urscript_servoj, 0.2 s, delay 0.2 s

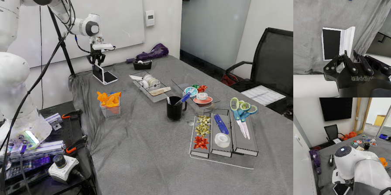R joints 46 35 1 -100 7 125 -63, 399 466 113, -20 -6 -98, -95 -24 21, 29. Camera 246 -732 618, 33 75 -57, 89 -44 -7
servoj([0.8009, 0.6176, 0.0258, -1.7519, 0.1135, 2.1806, -1.0983])
rq_move(168)

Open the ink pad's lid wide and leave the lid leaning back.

servoj([0.8111, 0.5431, 0.0576, -1.8704, 0.1696, 2.1648, -1.0875])
rq_move(145)
